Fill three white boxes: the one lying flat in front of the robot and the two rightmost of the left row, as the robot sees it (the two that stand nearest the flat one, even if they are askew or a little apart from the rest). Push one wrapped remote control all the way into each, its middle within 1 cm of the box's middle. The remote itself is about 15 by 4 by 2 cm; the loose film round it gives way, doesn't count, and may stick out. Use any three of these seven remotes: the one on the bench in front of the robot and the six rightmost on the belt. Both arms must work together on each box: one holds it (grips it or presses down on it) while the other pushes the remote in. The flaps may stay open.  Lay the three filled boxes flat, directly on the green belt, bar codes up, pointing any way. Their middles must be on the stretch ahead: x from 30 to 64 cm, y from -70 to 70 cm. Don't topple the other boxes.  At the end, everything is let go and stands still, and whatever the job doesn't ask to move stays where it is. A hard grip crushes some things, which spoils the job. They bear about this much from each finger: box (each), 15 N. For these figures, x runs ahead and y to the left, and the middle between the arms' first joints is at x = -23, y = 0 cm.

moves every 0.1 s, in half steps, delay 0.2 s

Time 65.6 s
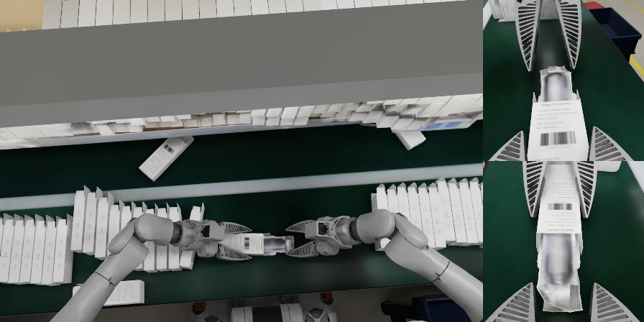C570 R531823305440580501501500600060e630747237 L500824304577564499499500400070e394736237

R507502554
R490500533
R480496517
R468498506
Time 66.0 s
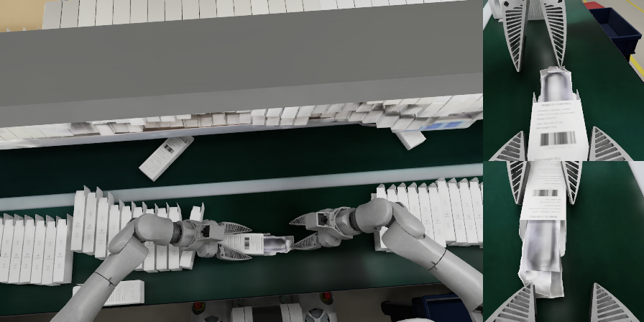C570 R532825312442582501501500600060e628749243 L500824304577564499499500400070e394736237

R459498502
R454496507
R455494509
R459492510
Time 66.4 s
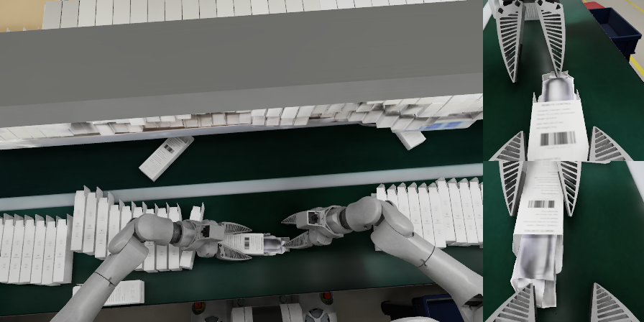C570 R524825312443582500501501600060e624752246 L500824304577564499499500400070e394736237

R465494509
R471496507
R483496506
R487496505
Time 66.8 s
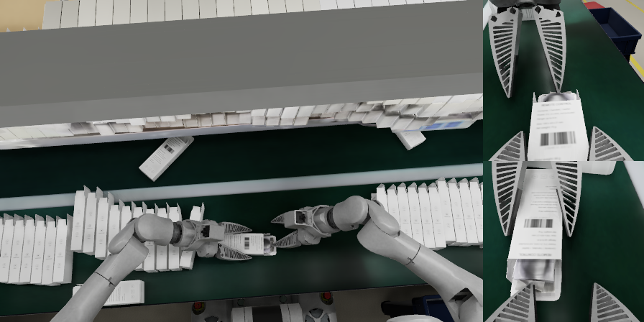C570 R517825312442582500501500600060e620756249 L500824304577564499499500400070e394736237

R486500503
R486498503
R489498505
R488498503
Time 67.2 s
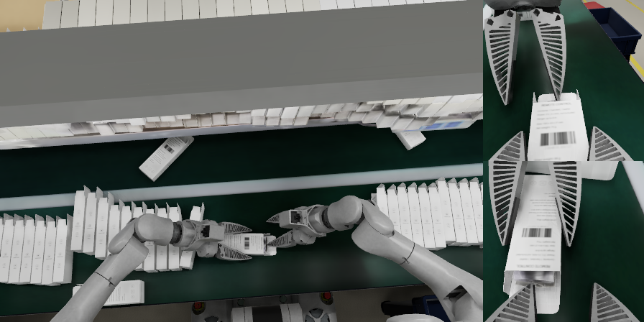C570 R515825313442582500501500600060e618758250 L500824304577564499499500400070e394736237

R488500503
R488500503
R495500503
R499498502
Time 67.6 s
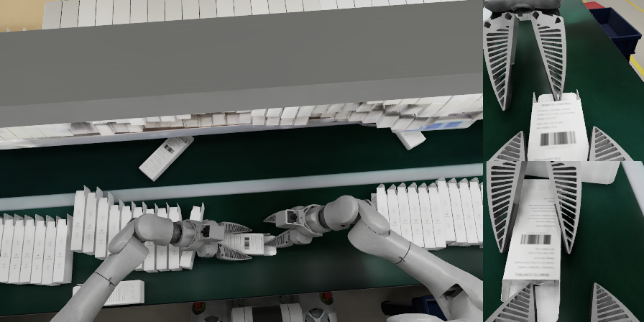C570 R512825313442582500501500600060e617758251 L500824304577564499499500400070e394736237

hold
hold
hold
hold
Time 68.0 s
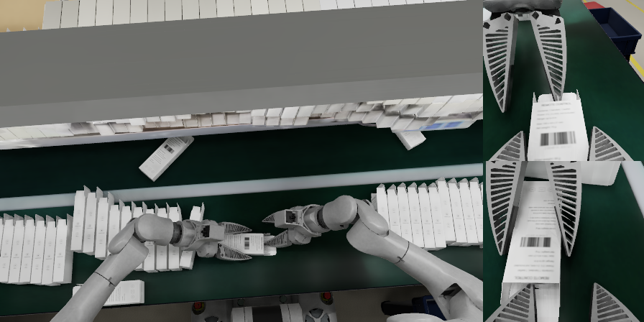C570 R512824313442582501501500600060e618758251 L500824304577564499499500400070e394736237

R525492502 L500494500
R552486502 L500490500
R566486492498502499500 L500488500
R567486488496504499500 L500488498
R565488488496504501500 L501486498
R553490506497516503500 L499480521
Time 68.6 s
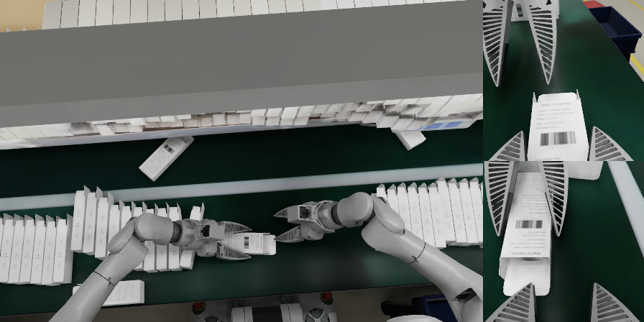C570 R524819317442582504504498600060e623754248 L500823305577564500498501400070e394735238

R543494524497528505500 L497472546498496499500e499492529
R527498524499528506500 L496474569500492498500e503498538
R512500516498524507500 L491482580502492500500
R508498517497522505500 L493484580501494498500
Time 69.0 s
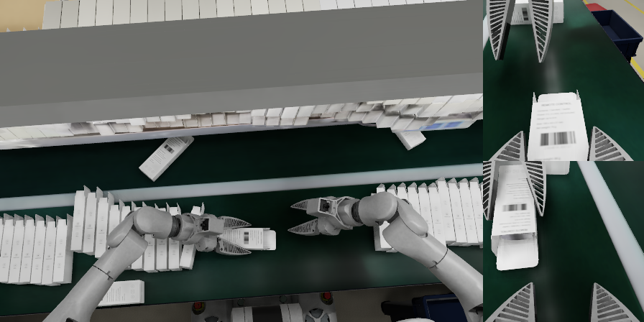C570 R533816323442580515520496598060e626751241 L499820312577564500500500400070e394735241

R505498511499514502500 L497486554
R505498513499514504500 L497488556502494500500
R508494523499520506500 L495492565500494500500e510498541
R508494525499522506500 L492488578500494500500e512496550
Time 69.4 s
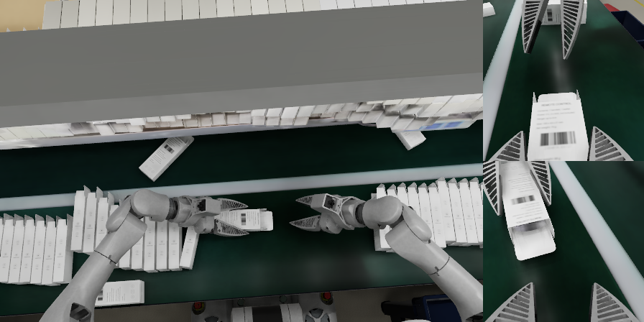C570 R535815328442578522532497595060e624754237 L497819324577564503504500400070e396737248

R505498511499514504500 L494480561
R505498513499514504500 L497482556501494498500
R508494523499520504500 L493490564500490498500
R509492529501522504500 L490490577502490500500
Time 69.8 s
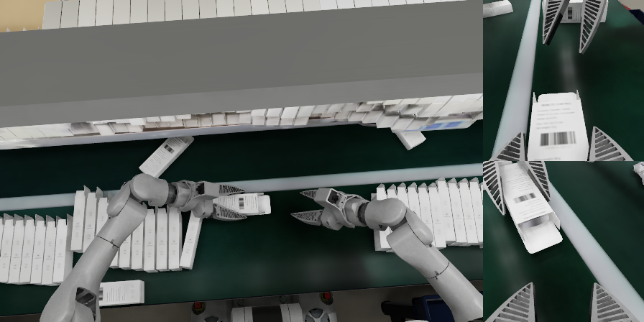C570 R537814333443576530544497590060e620757234 L496818335577564506507500400070e399737255

R504494517501514504500 L496492550502494500500e506488533
R507494521501516506500 L488492550500486498500e498484517
R512494530499524506500 L472488569501476498500
R509494527499524506500 L472492562500476498500
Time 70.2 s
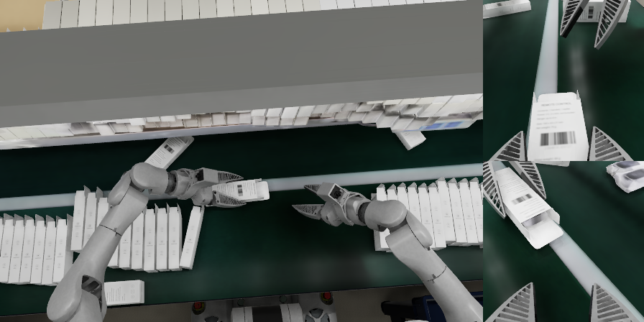C570 R539812339446574539556497583060e615761233 L494818347576564511514500401070e400737260

R509486537501526506500 L474496554500472498500
R513484546501530506500 L467500560500466498500
R508488531501520506500 L479504530498478499500
R503490522503514505500 L479504532498476499500
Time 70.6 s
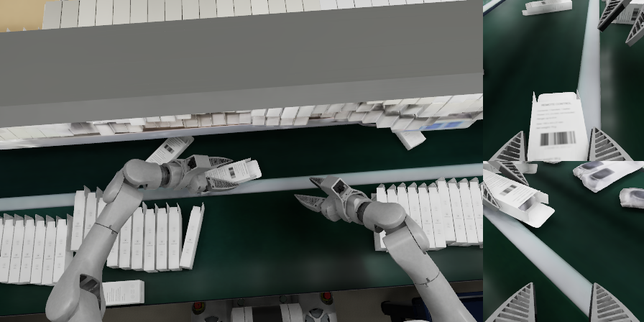C570 R542811347452573549571499570060e608766231 L486817361572564528535502406070e400737259

R510492524503516503500 L471500550500468498500
R508498515500512502500e491504504 L481502531498478499500
R501498506e506498507 L482508529497478497500
L473506548499470496500
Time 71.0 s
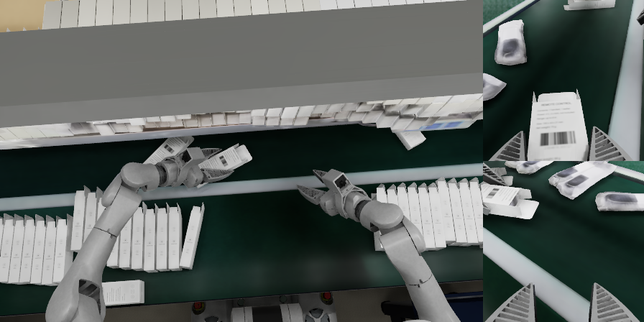C570 R543809351455571555578500563060e602769231 L481818369566564539550501414070e400738257

L481508533497478497500
L488512526498482499500
L483514531500480498500
L486514526499482496500
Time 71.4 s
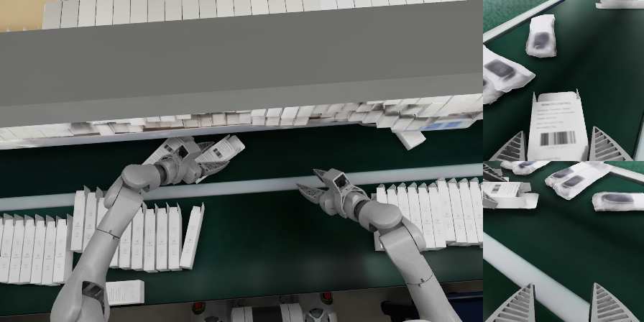C570 R543809351456571555578500563060e603769232 L475820378558564550564501423070e401741256

L489514521497484497500
Re514494505 L493510514498488499500
Re516492504 L498510509500492498500
R504502501 L499510506
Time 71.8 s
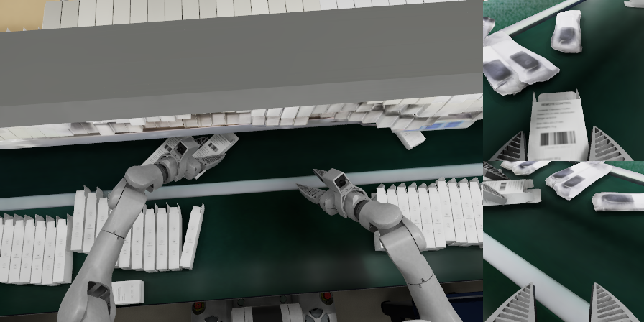C570 R543809351455570555578500563060e603768232 L472822383553564556572501431070e403743256

L499510504500496498500
L499508506
L499508506500496498500
L498506507
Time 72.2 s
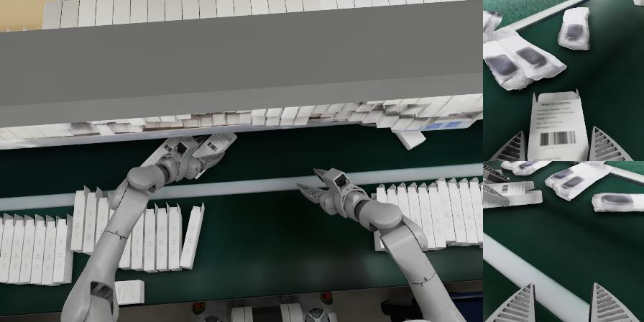C570 R543809351456571555578499563060e605768232 L471825384551564557574500433070e404745256

L498504507501496498500
Re518492506 L498502507
Re516492506
R504502501
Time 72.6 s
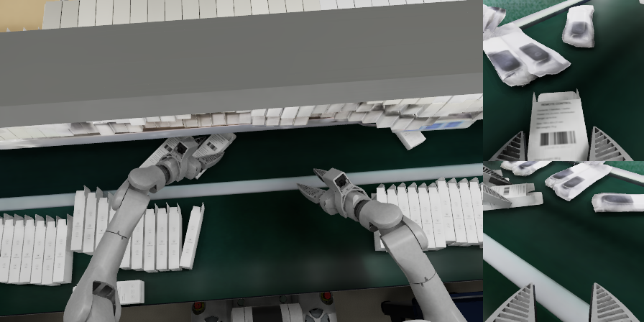C570 R543809351455570555578500563060e605768232 L471826385551563558576500435070e405746256

hold
hold
hold
L502498500500500500510
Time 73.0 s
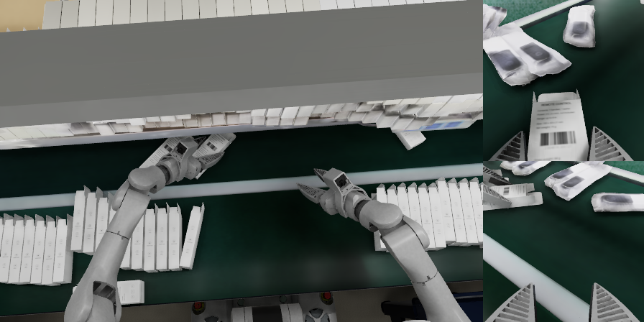C570 R544809351456571555578499563060e607767232 L471827385551563559576500435070e405746256

L502498500500500500510
L502500500500500500506
hold
hold
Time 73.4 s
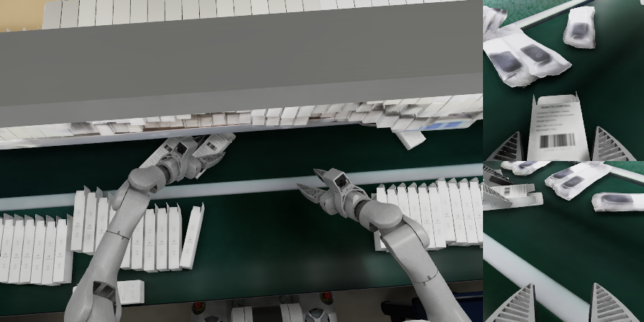C570 R543809351456571555578500563060e607767233 L471826385551563559576500435078e405746256

hold
L497476503500498500500
L495450505500496500500
L480452528500482500500
L466468545500470500500
L484486527500480498500
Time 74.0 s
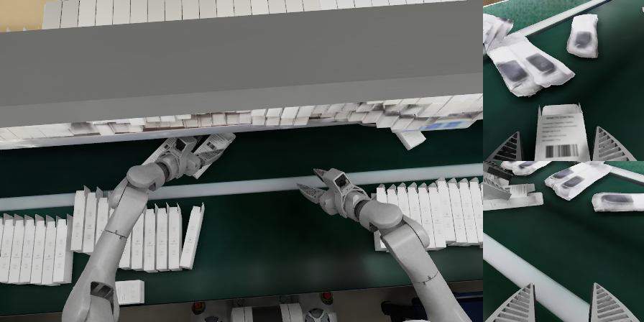C570 R543809351456571555578500563060e607767233 L468818389546563563580501440078e405746256

L484490529501480498500
L468488547502470500500
L470494553501464498500
L472496554501464498500
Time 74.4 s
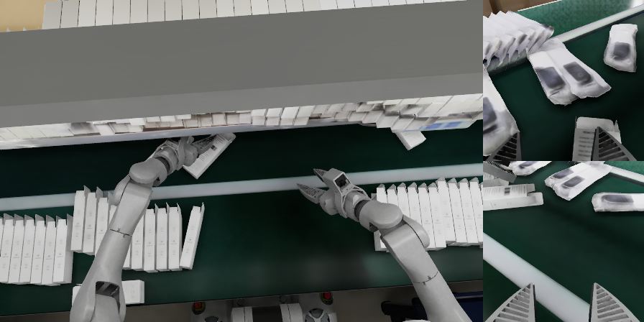C570 R543809351456571555578500563060e607767233 L461816397533562571590502457078e409750257

L472506554501466496500
L474508554503468497500
L484504537502480500500
L489498531503484497500
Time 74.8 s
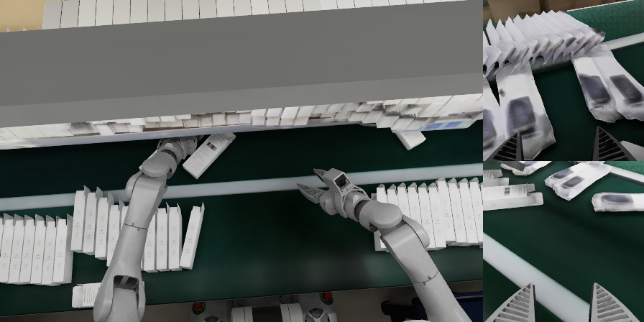C570 R543809351456571555578500563060e607767233 L453817408514561578598501482078e417755260

L478500534504482499500
L483502531502484500500
L486498528502488500500
L489496523502490500500
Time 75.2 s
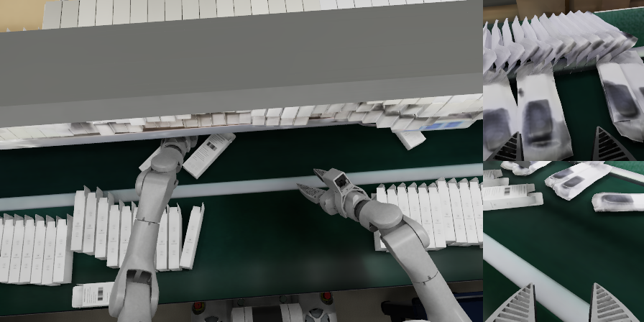C570 R543809351456571555578500563060e607767233 L450819413505560580600500493078e424758264

L490496519502490500500e523506511
L492494516502492500500
L497498513502494500500
L491496515502494501500
